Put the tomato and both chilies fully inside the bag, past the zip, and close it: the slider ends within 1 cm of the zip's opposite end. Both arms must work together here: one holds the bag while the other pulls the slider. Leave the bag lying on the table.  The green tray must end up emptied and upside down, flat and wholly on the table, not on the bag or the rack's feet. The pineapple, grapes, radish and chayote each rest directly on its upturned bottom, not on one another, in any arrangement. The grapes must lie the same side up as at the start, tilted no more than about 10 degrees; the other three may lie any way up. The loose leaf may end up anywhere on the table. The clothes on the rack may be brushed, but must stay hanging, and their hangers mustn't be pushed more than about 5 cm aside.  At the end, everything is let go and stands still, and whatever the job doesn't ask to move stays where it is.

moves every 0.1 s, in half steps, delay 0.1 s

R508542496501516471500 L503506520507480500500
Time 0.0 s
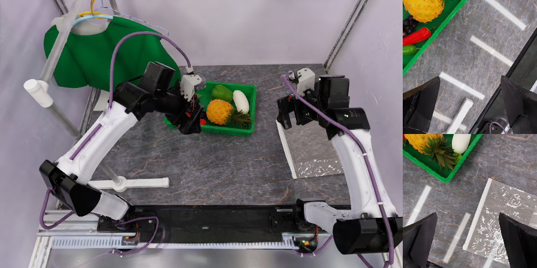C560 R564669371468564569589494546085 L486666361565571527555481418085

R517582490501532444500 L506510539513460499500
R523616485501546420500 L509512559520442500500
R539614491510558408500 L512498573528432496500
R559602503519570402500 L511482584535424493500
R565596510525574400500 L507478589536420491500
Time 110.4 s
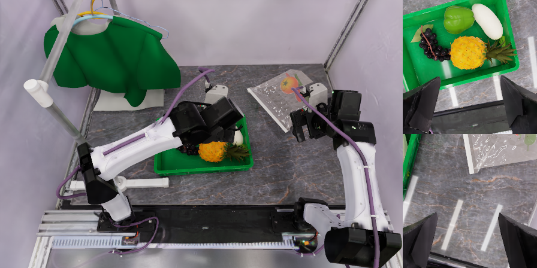C560 R577678362481573566592490537084 L502669355514572568598498482083

R474526471481496516500
R479522478485496511500
R486514485490498507500
R491510491493498503500
R496508495
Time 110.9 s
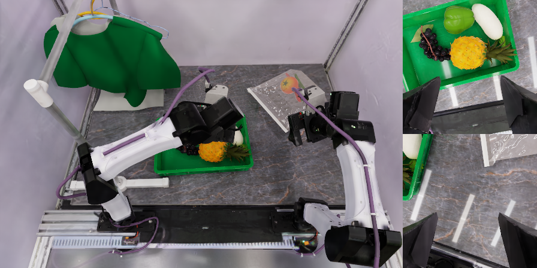C560 R574681359475576560592500539084 L502669355514572568598498482083

R500504500
hold
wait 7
R450524504499466494500 L459496502500510500500
R399548506495432489500 L417492502499520502500
R355570506492402487500 L378486501499530502500
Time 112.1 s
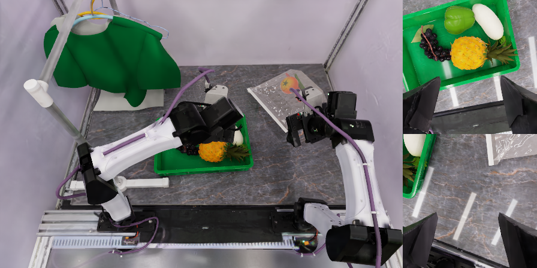C560 R568683358469577555587499550084 L498672356512573567598501481083

R344576508493390485500 L368464495499540494500
R347576513495388486500 L378458491501546491500
R345570513498386489500 L388470491501552496500
R342560514501384491500 L395484488497556500500
R336548519504382495500 L398490488496560502500
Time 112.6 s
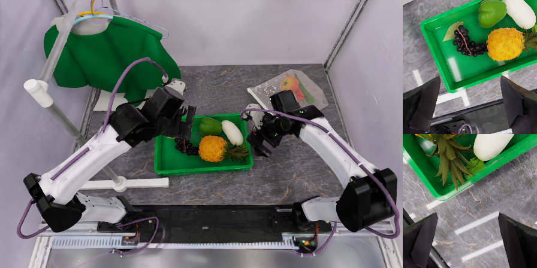C560 R538703357453587512532504595084 L468665357522572565595499469083

R382516523509416501500 L443494483497552500500
R433496518510450507500 L483500475496544499500
R480480508509478509500 L523504472497538498500
R494470508506492509500 L526508477495528496500
R495472506504496508500 L521506481495520496500
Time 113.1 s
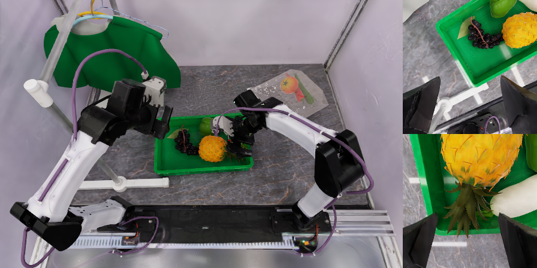C560 R524709359453588496497502600084 L458664358530573561589501455083

R495472506504498508500 L517504483495516496500
R496474505503498507500 L514502488498512496500
R498482499 L510500490498506496500
R501490496 L505500494
R502498494 L501496498
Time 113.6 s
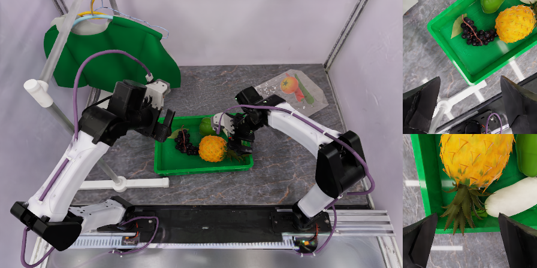C560 R523705360450587498495500600084 L460665356536574557586499449083

R501502496 L498496499
hold
hold
hold
hold
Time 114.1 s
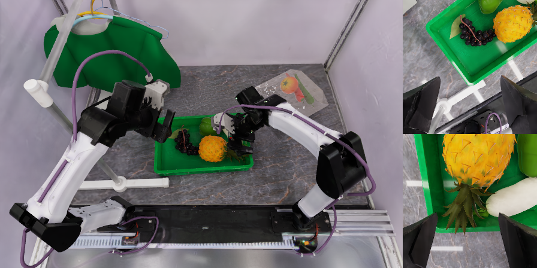C560 R523705360450586497495500600084 L460665355536573558586498448083

hold
R494536501
R488570499
R478602499
R474626496
R470612501
R474590506
R483556510504504501500
